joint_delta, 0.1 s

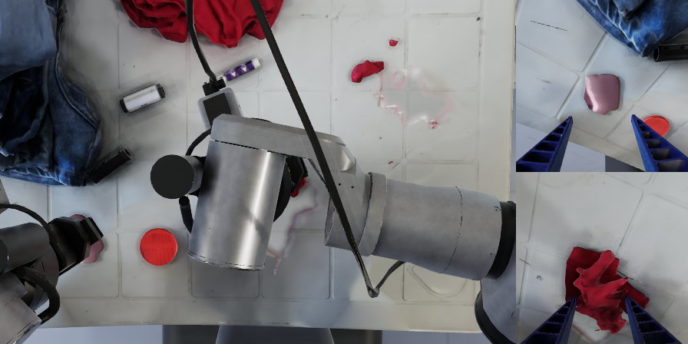R joints -53 -16 68 -90 -46 90 -32, 245 7 33, 1 0 -100, 37 -93 0, 55. L joints 4 47 -24 -134 35 98 12, 156 244 61, -2 2 -100, 56 -83 -3, 68. Camera 311 -4 838, -7 1 -100, 1 -100 -1

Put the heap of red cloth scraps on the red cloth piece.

R492499516509489482506488
